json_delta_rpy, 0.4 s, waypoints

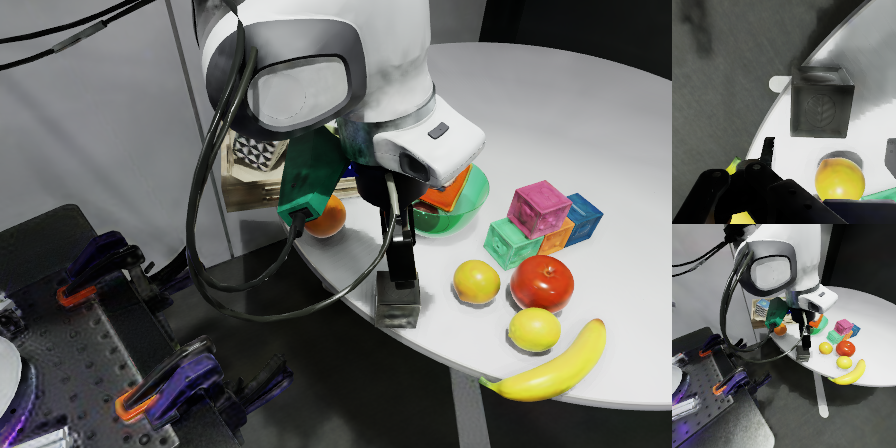R 452 -175 110, 12 -12 -99, 69 73 -1, 76. Camera 163 -394 519, 46 54 -70, 76 -65 -1

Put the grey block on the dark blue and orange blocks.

{"arm": {"position": {"x": -0.8, "y": 1.0, "z": -71.9}, "rotation": {"roll": 0.1, "pitch": 0.0, "yaw": -0.5}}}
